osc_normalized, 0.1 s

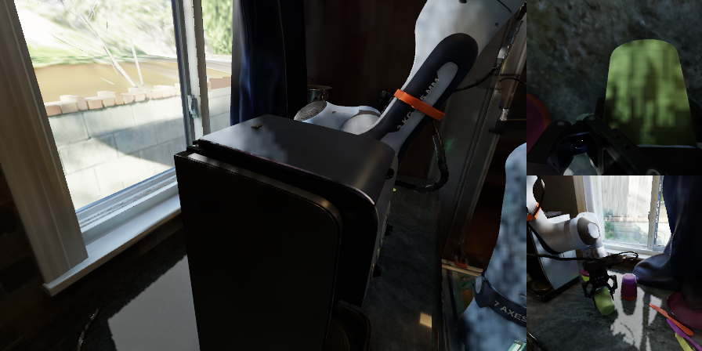R 328 -99 28, -23 -29 -93, -79 62 0, 72. Camera 240 538 446, 41 -83 -39, -90 -44 0

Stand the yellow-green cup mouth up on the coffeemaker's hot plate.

[-0.006, 0.008, 0.037, 0.023, -0.018, -0.019, 0.27]
